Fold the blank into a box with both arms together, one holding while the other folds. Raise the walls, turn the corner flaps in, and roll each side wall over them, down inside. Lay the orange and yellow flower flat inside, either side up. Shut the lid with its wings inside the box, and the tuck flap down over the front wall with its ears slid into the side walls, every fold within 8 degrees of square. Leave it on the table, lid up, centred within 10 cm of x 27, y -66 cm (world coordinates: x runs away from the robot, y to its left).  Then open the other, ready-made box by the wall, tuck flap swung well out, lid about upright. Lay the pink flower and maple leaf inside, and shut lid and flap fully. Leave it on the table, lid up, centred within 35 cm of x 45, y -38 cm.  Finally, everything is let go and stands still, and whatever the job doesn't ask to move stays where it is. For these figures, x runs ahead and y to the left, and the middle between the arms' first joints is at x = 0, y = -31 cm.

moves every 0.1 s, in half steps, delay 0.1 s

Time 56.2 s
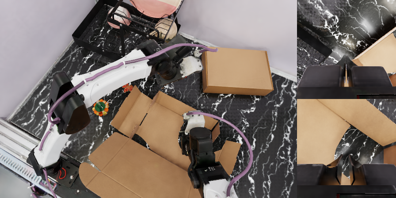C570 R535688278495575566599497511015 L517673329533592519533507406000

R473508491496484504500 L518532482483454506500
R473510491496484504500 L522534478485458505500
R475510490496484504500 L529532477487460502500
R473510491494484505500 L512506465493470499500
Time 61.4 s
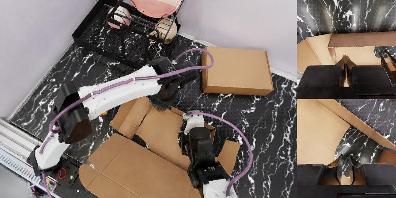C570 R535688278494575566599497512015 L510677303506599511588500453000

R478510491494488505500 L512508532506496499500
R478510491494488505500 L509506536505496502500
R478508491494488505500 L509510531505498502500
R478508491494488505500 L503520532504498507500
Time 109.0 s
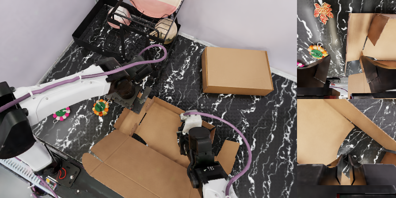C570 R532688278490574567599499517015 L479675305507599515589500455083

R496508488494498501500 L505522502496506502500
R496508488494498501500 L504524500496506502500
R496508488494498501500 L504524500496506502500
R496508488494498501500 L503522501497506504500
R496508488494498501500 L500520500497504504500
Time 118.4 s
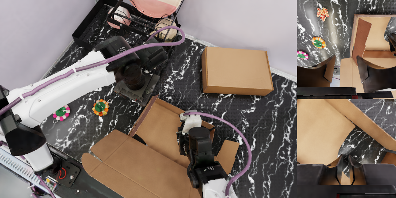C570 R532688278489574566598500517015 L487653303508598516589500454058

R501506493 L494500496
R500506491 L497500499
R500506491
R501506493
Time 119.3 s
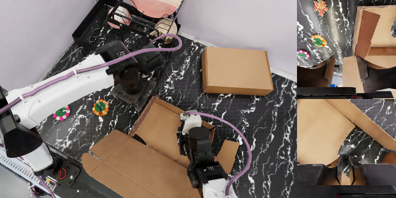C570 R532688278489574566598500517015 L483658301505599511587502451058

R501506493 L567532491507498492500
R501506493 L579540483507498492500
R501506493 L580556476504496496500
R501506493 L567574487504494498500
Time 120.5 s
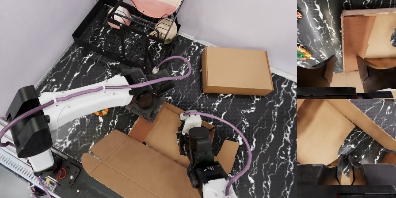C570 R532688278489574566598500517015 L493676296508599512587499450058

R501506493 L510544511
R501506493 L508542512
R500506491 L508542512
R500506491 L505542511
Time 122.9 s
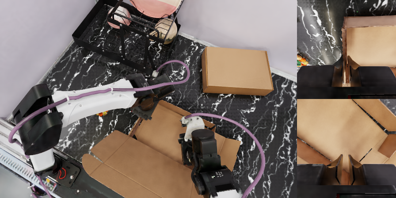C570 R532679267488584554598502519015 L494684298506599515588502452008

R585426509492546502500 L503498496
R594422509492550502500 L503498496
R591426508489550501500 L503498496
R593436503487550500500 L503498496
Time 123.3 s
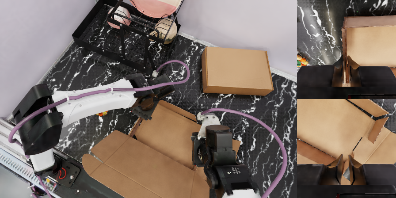C570 R541674263494590544600506502015 L494684298506599515588502452008

R593450498483550497500 L503498496
R594456496483548497500
R590458497484546495500
R585458500490542494500
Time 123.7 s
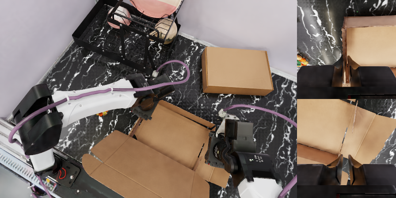C570 R553672258499597526597507478015 L494684298506599515588501452008

R579458505494536492500
R562460512502528490500
R556460519505524488500
R554462522507522487500
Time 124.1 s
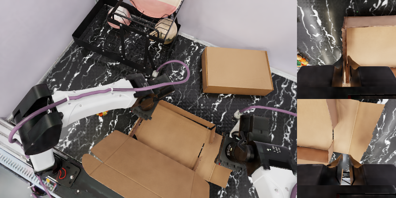C570 R558671255500599515594505466015 L494684298506599515588501452008

R556462523509520487500
R558464527511520486500
R557464525511520486500
R555464526511518486500
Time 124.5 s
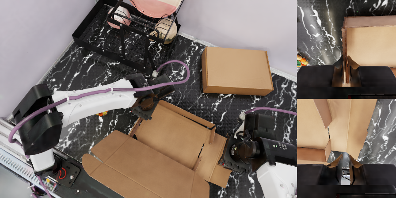C570 R561671253500600510592504461015 L494684298506599515588501452008

R556464528511518486500
R553464530513516485500
R548466530514514484500
R542466530516512483500
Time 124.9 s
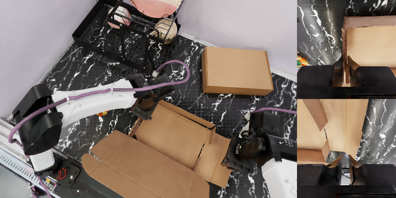C570 R563670253500600507590503456015 L494684298506599515588501452008

R541466533516510483500
R541466533519510484500
R540466536519508484500
R536472531517508485500
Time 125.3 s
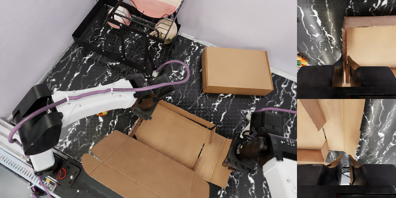C570 R565669253502600507589501454015 L494684298507599515588501452008

R526478525514506488500
R513486518510502493500
R505490511507500496500
R503490505
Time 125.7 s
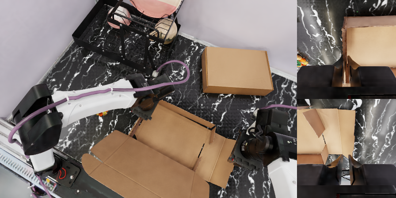C570 R568667256507599511588499452015 L494684298507599515588501452008

R499492503
R498494501
R497496499
hold
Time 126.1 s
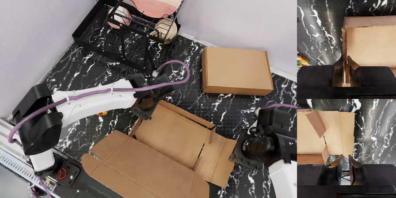C570 R568666257508599513588499452015 L494684298507599515588501452008

hold
hold
R497502499499500503540 L501500502500500500515
R497502499499500503540 L501500502500500500515
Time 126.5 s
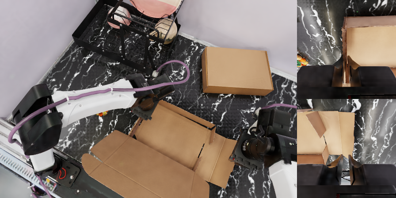C570 R568666257508599513588499452026 L494684298507599514588501452008

R497502499498500501540 L501500502500500500514
R497502499498500501529
R499502498500500500524
R499502498500500500512
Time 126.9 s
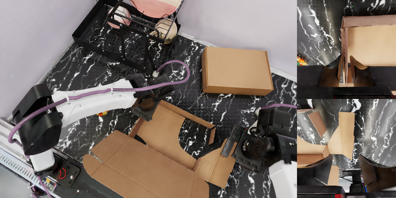C570 R568666257508599513588499452081 L494684297508599513588500452022

hold
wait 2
L498470501
L498440501
L499434503
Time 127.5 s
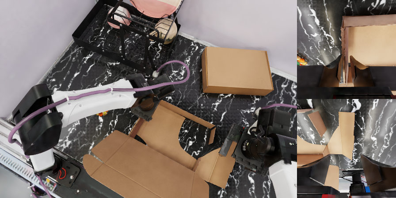C570 R568666257508599513588499452081 L494684297507599513588500452022

L503412505
L496406502
L493424499
R497510499 L502450490507512496500
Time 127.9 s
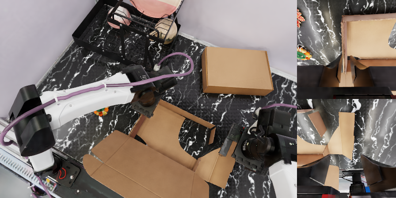C570 R568666257508599513588499452081 L496672298509599514588499452022

R498518501 L512476483514524488500
R498526501498498501500 L525490479521536483500
R499530503 L538496477524542477500
R497532504 L550498484529544472500
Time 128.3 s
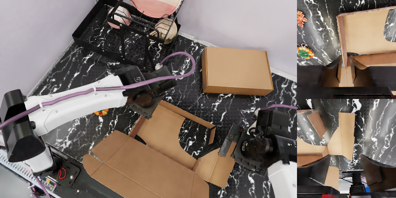C570 R568668257508599514588499452081 L497668294517597518580497441022

R497536504 L555500490530544470500
R497538504 L559508493530544467500
R498542505 L564516493530546465500
R500546504 L564536493531546464500
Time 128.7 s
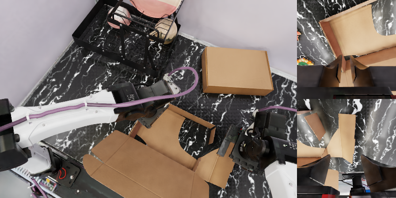C570 R568671257508599515588500452081 L501670291533591524565496424022

R499550503 L567550491530546462500
R498554501495498503500 L571554489529544463500
R498552501495498503500 L574544492526542462500
R498548501495498503500 L573528495521536462500
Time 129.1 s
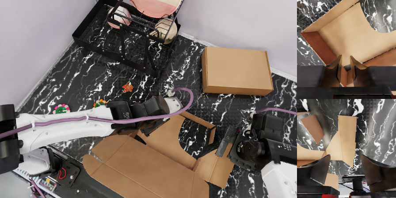C570 R568675257509598515588500452081 L504679288545586525550499414022

R498544501495498503500 L562522498516526470500
R498542501495498503500 L547524501509516478500
R497542499494498501500 L536528500506510486500
R496536497492498502500 L526530498503506492500
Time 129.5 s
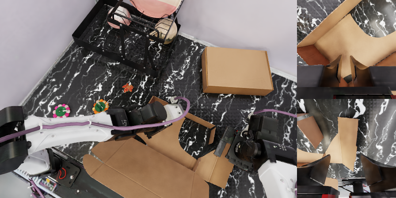C570 R569679258508598516588500452081 L510682289558577527541501409022

R498534496492498502500 L517536494500506496500
R498532496492498502500 L513536494
R498534496492498502500 L512538492
R497536495492498502500 L510540493
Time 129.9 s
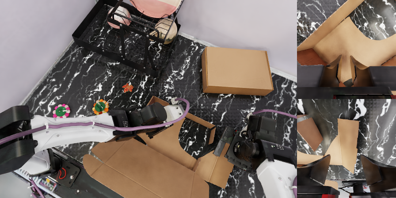C570 R569680258509598516588500452081 L511684289560576527540501408022

R498536492492498502500 L510540493
R498532492492498502500 L510534493
R496528493492498502500 L510528493
R497524495492498502500 L509524491
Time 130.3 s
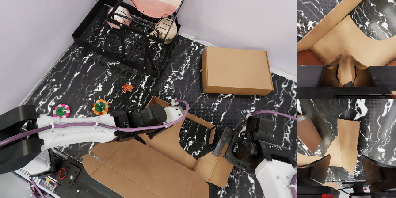C570 R569682258508598516588500452081 L511686289560576527540501408022

R497524495492498502500 L507524492
R498524492492498502500 L507524492
R498524492492498502500 L504522491
R498522492492498502500 L504514494
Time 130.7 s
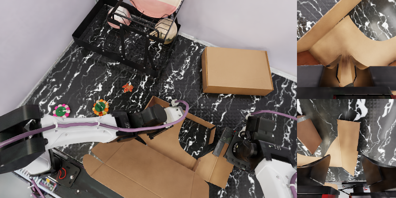C570 R569683258508598516588500452081 L512688289560575526539501408022

R497514495 L502506495
R499504498 L498506496
L495506498
L495506498
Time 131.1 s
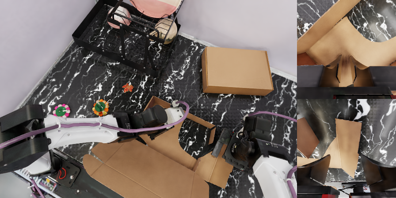C570 R568685257507599513588499453081 L513688288562575526538500408022

L495506498
L495506498
L495506498
L495506498
L495506498
L495506498
L495506498
L495506498
L495506498
L495506498
L495506498
L495506498
L495506498
L495506498
R495496503500500500460 L495506498
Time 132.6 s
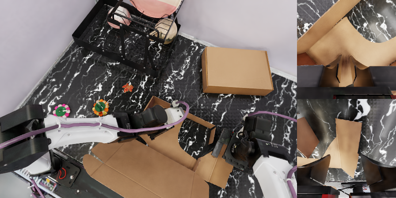C570 R568685257507599513588499453081 L513688288562574526538500408022

R491494504500500500460 L495506498
R486492507500500500460 L495506498
R483490511503502501460 L495506498
R484486513503502501461 L495506498
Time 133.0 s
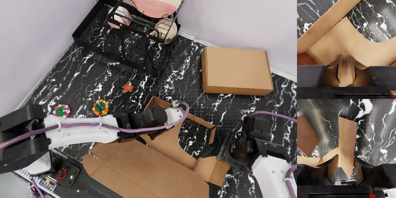C570 R567685257507599511589499455022 L513688288562574526538500408022

R485484514504504500478 L495506498
R488484513 L493506499
R485484514 L494506501
R480462519 L494506501
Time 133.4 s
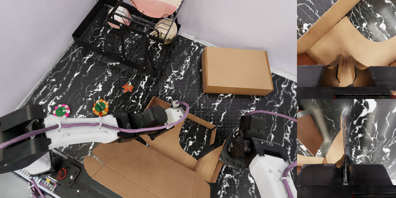C570 R566685257508599511588498453001 L513688288562574525538500407022

R479442520 L494504501
R469430522 L494506501
R460426527506500504500 L494504501
R450430529506500504499 L494504501
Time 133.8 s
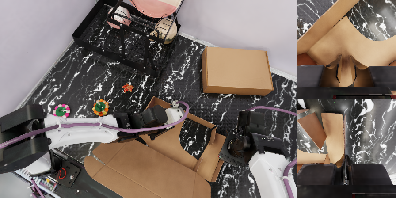C570 R564679258510599510588495453001 L513688288562574525538500407022

R443436533507500505499 L494504501
R446452531507502505499 L493506499
R455468527507502505499 L493506499
R468482521504502504499 L494506501
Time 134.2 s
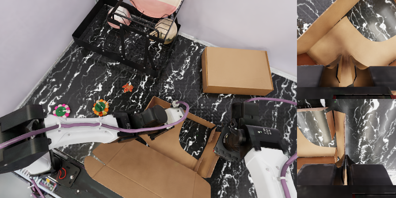C570 R558671262510599511589497454001 L513688288562574525538500407022

R475488517 L494504501
R477488516 L493504499
R478490518 L493504499
R481490516 L493504499
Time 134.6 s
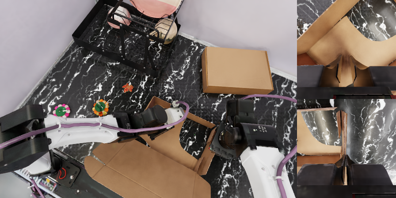C570 R554669264508599513588499453001 L513688288562574525538500407022

R487492513 L495504498
R492492511 L495506498
R496494509 L495504498
R496494509 L495504498
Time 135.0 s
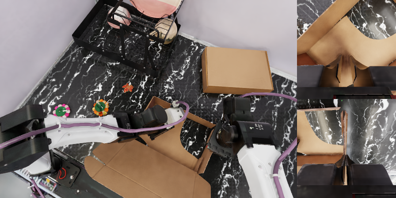C570 R553669265508599513589499453001 L513688288562574525538500407022

R496494509 L495504498
R496494509 L495504498
R497494508 L495504498
R499496507 L493506499
R500496504 L493506499
R501500502503502501540 L493506499
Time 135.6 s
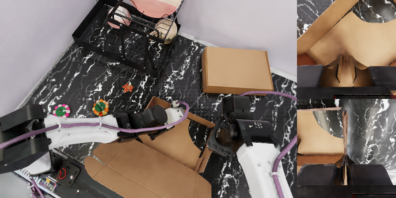C570 R552668266508599513589499454001 L514688288562574525538500407022

R503504501501502502540 L493506499
R504508498500502500540 L493504499
R505512497500502500520 L493504499
R500540500500502500516 L493504499
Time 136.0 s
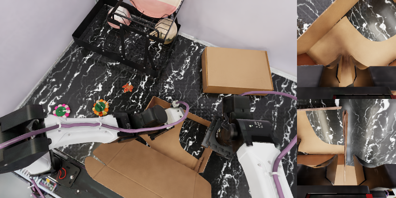C570 R552668265508599512589499454050 L514688288562574525538500407022

R493570504500502500508 L493504499
R493576504 L493504499
R477568507 L493504499
R466548517 L493504499
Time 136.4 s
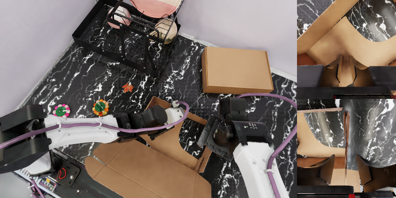C570 R551673266508599513588499453057 L514688288562574525538500407022

R455536522 L493504499
R452530524 L493504499
R472474521 L493504499
R494418514 L493504499
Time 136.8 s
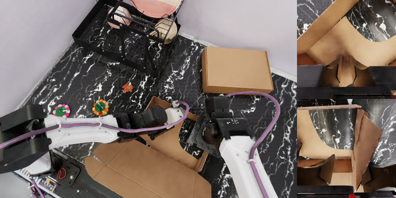C570 R544677268507599511589498455057 L514688288562574525538500407022

R504392509506504499500 L493504499
R504390500 L495504498
R509408478 L495504498
R512414465491502500500 L495504498
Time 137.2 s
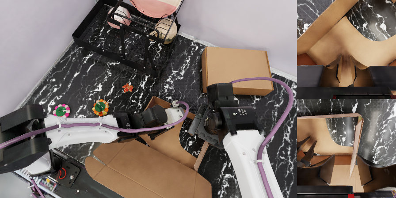C570 R544661273508598516589500454058 L513688288562574525538500407022

R532440457493502499500 L495504498
R548466454494500501500 L497504499
R558496446491500500500 L497504499
R551504454493500499500 L497502499
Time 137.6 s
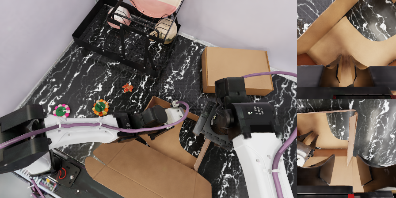C570 R547653270508599515588500452058 L513688288562574525538500407022

R541508462496496500500
R532508466497494499500 L497502499
R533508468 L497502499
R534504474 L497502499
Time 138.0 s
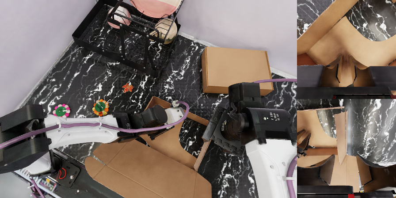C570 R551654267508599513588499452058 L513688288562574525538500407022

R532504479 L497502499
R529506481
R526508480
R526508480
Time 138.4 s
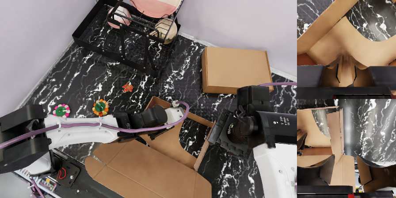C570 R555654265508599512588499453058 L513688288562574525538500407022

R523506484
R518506487
R513506489 L497502499
R510506488 L497502499
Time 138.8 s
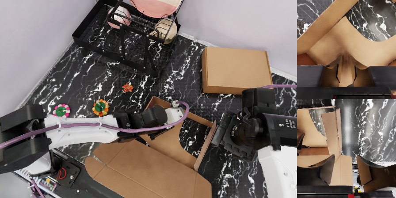C570 R557653264508599512588499453058 L513688288562574525538500407022

R510506488
R510506488
R509504491 L497502499
R506502499
